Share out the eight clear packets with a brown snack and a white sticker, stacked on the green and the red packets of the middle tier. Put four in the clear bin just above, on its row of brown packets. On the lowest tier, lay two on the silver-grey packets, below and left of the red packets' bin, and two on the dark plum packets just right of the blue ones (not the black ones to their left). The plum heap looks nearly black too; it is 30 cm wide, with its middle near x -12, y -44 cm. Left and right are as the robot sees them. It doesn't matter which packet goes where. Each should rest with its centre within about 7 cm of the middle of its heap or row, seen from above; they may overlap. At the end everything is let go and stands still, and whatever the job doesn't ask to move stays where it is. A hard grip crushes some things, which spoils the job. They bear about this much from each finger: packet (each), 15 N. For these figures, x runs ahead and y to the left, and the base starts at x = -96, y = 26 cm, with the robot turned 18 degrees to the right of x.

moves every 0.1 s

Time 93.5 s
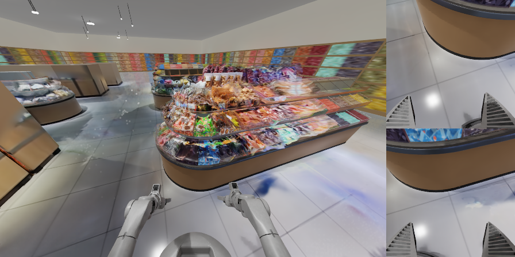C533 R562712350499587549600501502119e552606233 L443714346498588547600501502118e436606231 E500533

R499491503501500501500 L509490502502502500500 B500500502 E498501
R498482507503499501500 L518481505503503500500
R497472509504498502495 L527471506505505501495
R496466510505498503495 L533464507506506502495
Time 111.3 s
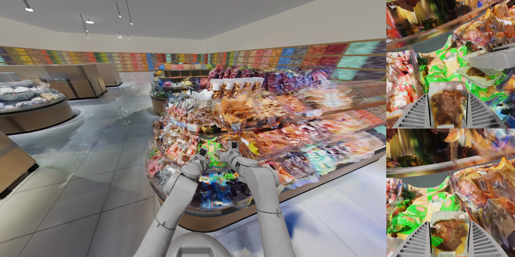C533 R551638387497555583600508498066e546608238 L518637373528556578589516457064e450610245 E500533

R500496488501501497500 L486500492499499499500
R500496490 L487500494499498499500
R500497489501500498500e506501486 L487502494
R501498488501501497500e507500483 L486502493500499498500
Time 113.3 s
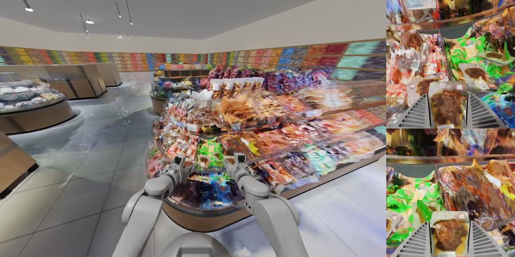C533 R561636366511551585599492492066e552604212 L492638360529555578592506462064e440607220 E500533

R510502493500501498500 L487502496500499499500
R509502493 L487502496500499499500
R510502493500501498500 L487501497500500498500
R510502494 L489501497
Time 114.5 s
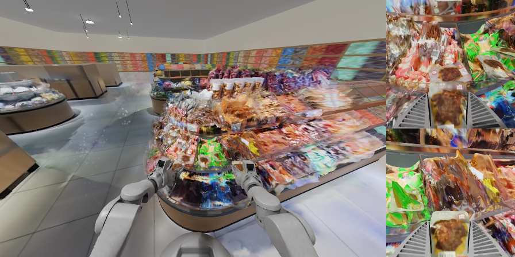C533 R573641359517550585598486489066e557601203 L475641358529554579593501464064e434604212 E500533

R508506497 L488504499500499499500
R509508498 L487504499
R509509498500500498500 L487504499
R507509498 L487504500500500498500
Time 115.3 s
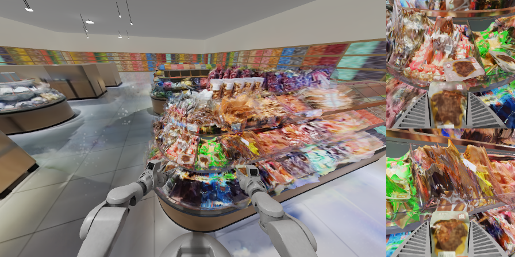C533 R580648357520550584598483487066e559601201 L464644358529554579594499466064e432602208 E500533

R505509500 L489505501499500498500
R506510501 L488506501
R507510502501500499500 L487505503500499499500
R505510503 L488505503
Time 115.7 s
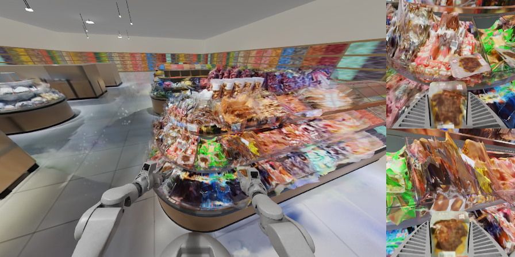C533 R583652357521550584597482487066e559601201 L459647358529554579594497467064e431601208 E500533

R505511502 L488505503500499498500
R506510503500500499500 L487505503
R506510504 L487505503
R505507504 L490504503
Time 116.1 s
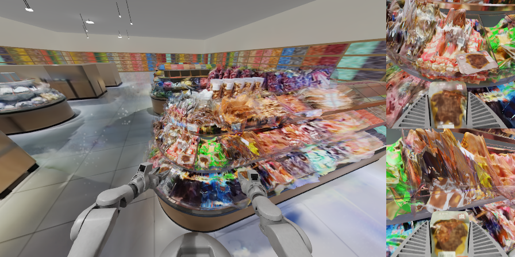C533 R585657357522550584597481486066e560601202 L454649358529554579595495468064e430601208 E500533

R504507503501500499500 L491506504501500499500
R505508504 L491508505501499498500
R506509504 L491510506
R506509504 L492509506
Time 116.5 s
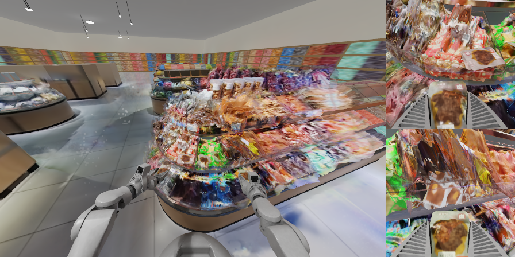C533 R587661358522550584597480486066e560602203 L451653359529554579595494469064e430601208 E500533

R505510504 L491509506500500499500
R504508504501500499500 L492508506
R504508504 L494508507500499499500
R505508504 L496509508
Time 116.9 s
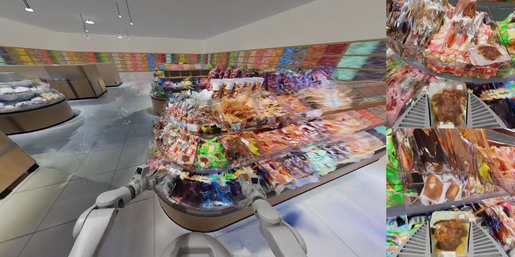C533 R589666358523549584597480486066e561602205 L448658361530554579595493469064e429602210 E500533

R506509505 L495510508
R506509505 L495511508
R505509505501500499500 L495511509501499499500
R505509504 L495511509
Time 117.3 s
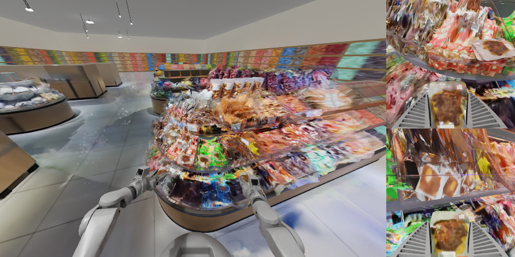C533 R592671359523549584597479486066e562603207 L447663363530554579595492469064e429603213 E500533

R505509504 L494510509
R505507504 L495508508501499499500
R505507505501500499500 L495509508
R506508505 L494510508
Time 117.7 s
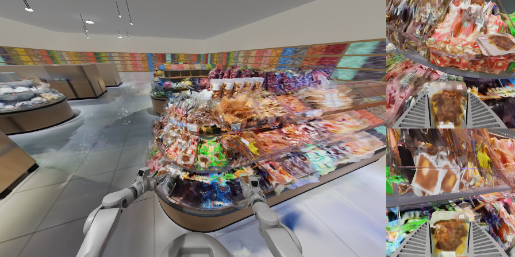C533 R594675360524549584597479485066e562604208 L446668365530553579595492470064e429604215 E500533

R506509504 L494510509500499499500
R506508504 L494510509
R505509505501500499500 L495510509
R505509505 L495510509
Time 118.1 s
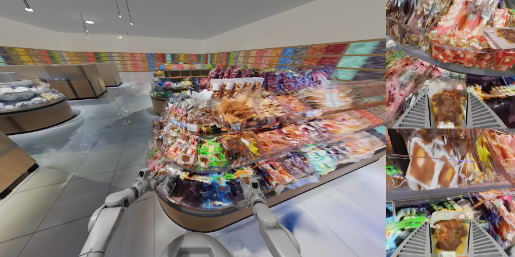C533 R596680361524548584596478485066e562605211 L445674367530554579595491470064e429605219 E500533

R505509505 L495511509
R505507505 L496509508501499499500
R505507505501500499500 L496509508
R505507505 L496510509
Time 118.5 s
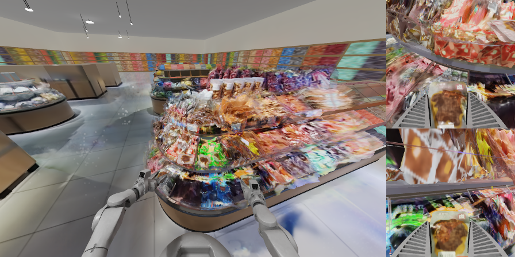C533 R598684361525548584596477485066e563606213 L444679370530553579595490470064e428605222 E500533

R505508506 L495510509
R506508506 L495510509
R506508506502500499500 L496510509500499499500
R506508506 L496510509
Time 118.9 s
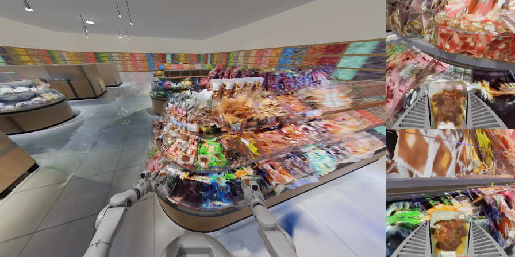C533 R601689363525547584596477484066e563607217 L443684372530554579595489471064e428606226 E500533

R505508507 L496510510
R505506507 L496508509
R504505509 L497508510
R504505511 L497508512501499499500
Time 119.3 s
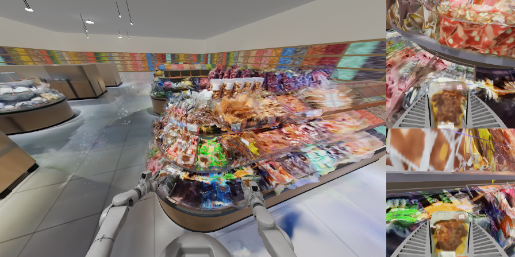C533 R603692364525547584596477484066e564608221 L442689374530554579595489471064e428606230 E500533

R504505512501500499500 L497509513
R503505513 L497508513
R503505513 L497508513
R502503512 L497507511
